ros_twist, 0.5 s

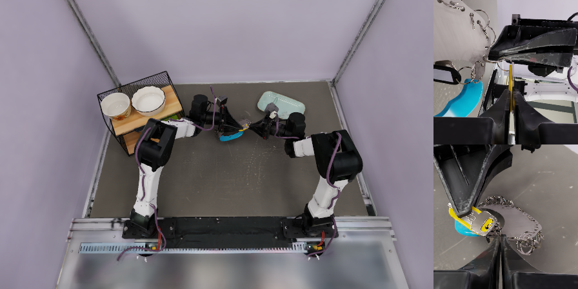R 396 -103 112, 45 89 -9, 89 -45 -3, 2. L 383 -54 129, 0 -99 -15, 1 -15 99, 4. Camera -165 16 960, 49 3 -87, 0 -100 -3

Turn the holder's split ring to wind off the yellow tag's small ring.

right_twist: {linear: {x: 0.000, y: 0.000, z: -0.006}, angular: {x: 0.00, y: 0.03, z: 0.01}}
right_gripper: {position: 0.000}
left_twist: {linear: {x: 0.000, y: 0.000, z: 0.002}, angular: {x: -0.02, y: -0.02, z: -0.01}}
left_gripper: {position: 0.000}
